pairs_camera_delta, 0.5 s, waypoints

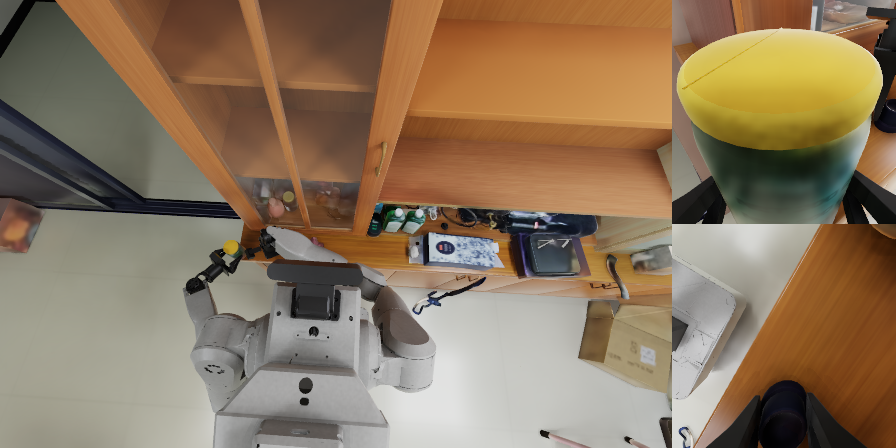R -302 133 1311, -22 43 87, -44 -84 31, 28. L -451 127 1285, 60 -63 50, 79 58 -21, 67. Camera 1274, 0 -34 -94

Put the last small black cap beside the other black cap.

R: position x=+33 y=-21 z=-55 rotation rx=+0.6 ry=+0.3 rz=+4.1 grip=-19 | L: position x=+0 y=+0 z=+0 rotation rx=+0.0 ry=-0.1 rz=+0.1 grip=-41
